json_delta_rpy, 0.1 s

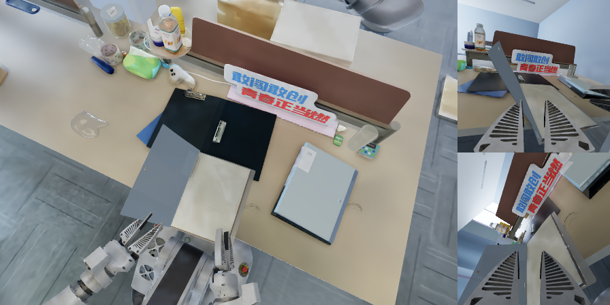R 236 -98 104, 86 48 -19, 5 -45 -89, 43. L 179 127 112, 94 -28 -21, -24 -96 16, 43. Base. Camera 212 -126 949, 32 14 -93, 41 -91 0

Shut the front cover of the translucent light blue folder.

{"right": {"position": {"x": -11.7, "y": -4.8, "z": -4.7}, "rotation": {"roll": 3.4, "pitch": 0.3, "yaw": -0.3}, "grip": 0.37}, "left": {"position": {"x": 0.4, "y": -9.2, "z": 3.4}, "rotation": {"roll": 3.8, "pitch": -1.5, "yaw": -1.2}}}
